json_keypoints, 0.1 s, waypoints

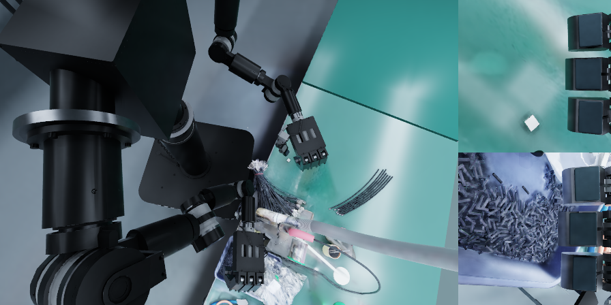R 342 -452 23, -23 -25 -94, 47 81 -34, 23, tips -111 -70 127, -97 -96 122, -72 -113 122, -50 -132 117. L 458 0 71, 0 12 -99, 92 -38 -5, 29, tips -112 68 129, -100 102 127, -77 121 127, -53 138 119. Base. Camera 252 -312 920, -6 31 -95, 98 19 0
{"right": {"points": [370.3, -421.5, 135.6, 332.0, -469.4, 30.2, 352.2, -434.5, 15.7], "thumb": [-110.6, -70.0, 126.9], "index": [-96.7, -95.8, 121.7], "middle": [-72.1, -112.9, 121.6], "ring": [-50.1, -132.3, 116.8]}, "left": {"points": [458.3, -14.6, 190.4, 480.6, -9.7, 70.0, 435.4, 9.0, 72.4], "thumb": [-112.4, 68.0, 129.1], "index": [-100.0, 101.8, 127.0], "middle": [-76.8, 121.1, 127.4], "ring": [-53.1, 138.2, 119.3]}, "base": [0.0, 0.0, 0.000]}

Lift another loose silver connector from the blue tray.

{"right": {"points": [364.5, -417.3, 135.3, 343.9, -473.9, 29.4, 352.8, -435.2, 15.4], "thumb": [-110.4, -69.8, 127.1], "index": [-96.7, -95.9, 121.7], "ring": [-49.8, -131.7, 116.1]}, "left": {"points": [459.2, -14.0, 190.8, 480.5, -9.6, 70.3, 435.8, 8.8, 72.8], "thumb": [-112.6, 68.4, 128.7], "index": [-99.9, 101.6, 126.8], "middle": [-76.5, 120.7, 127.2], "ring": [-52.9, 137.9, 119.1]}, "base": [0.0, 0.0, 0.001]}
